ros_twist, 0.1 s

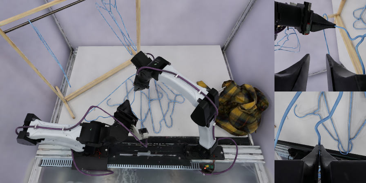R 285 60 204, 28 34 -90, -11 -92 -38, 3. L 154 92 275, 83 -48 -28, -21 19 -96, 30. Camera -160 16 962, 49 4 -87, 3 -100 -3

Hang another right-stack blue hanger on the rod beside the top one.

right_twist: {linear: {x: -0.002, y: -0.004, z: 0.006}, angular: {x: 0.00, y: 0.00, z: 0.00}}
right_gripper: {position: 0.000}
left_twist: {linear: {x: -0.056, y: -0.042, z: -0.113}, angular: {x: 0.71, y: -0.06, z: -0.24}}
left_gripper: {position: 0.031}
